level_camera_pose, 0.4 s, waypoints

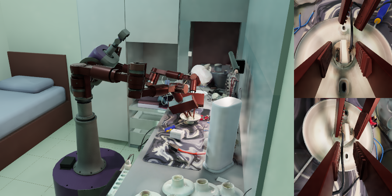R 272 678 1535, 43 79 44, 90 -38 -21, 18. L 292 697 1574, -15 70 -69, -98 0 21, 33. Base. Camera 754, 0 34 94, 100 0 0
R568669634543579544590462479018 L573674644485570431402500521033 B500500500

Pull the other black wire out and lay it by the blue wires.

R568672634543579545590462479014 L574674644486571431402500520000
